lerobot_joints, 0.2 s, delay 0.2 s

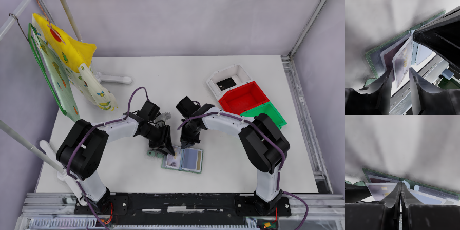R joints 42 110 71 -38 -11 51, 237 -9 20, 3 30 -95, -13 -94 -30, 0. L joints -31 101 52 -24 37 -28, 204 46 32, -11 -64 -76, -11 -75 65, 25. Camera -134 2 972, 48 3 -88, 1 -100 -3
{"right_j1.pos": 42.1, "right_j2.pos": 110.3, "right_j3.pos": 71.4, "right_j4.pos": -37.7, "right_j5.pos": -10.9, "right_j6.pos": 50.8, "right_grip.pos": 0, "left_j1.pos": -30.8, "left_j2.pos": 100.9, "left_j3.pos": 52.1, "left_j4.pos": -23.7, "left_j5.pos": 37.0, "left_j6.pos": -27.8, "left_grip.pos": 30}

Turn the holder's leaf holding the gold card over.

{"right_j1.pos": 38.7, "right_j2.pos": 99.1, "right_j3.pos": 67.0, "right_j4.pos": -45.5, "right_j5.pos": -12.1, "right_j6.pos": 47.1, "right_grip.pos": 0, "left_j1.pos": -31.7, "left_j2.pos": 99.7, "left_j3.pos": 53.4, "left_j4.pos": -23.9, "left_j5.pos": 38.9, "left_j6.pos": -29.5, "left_grip.pos": 58}
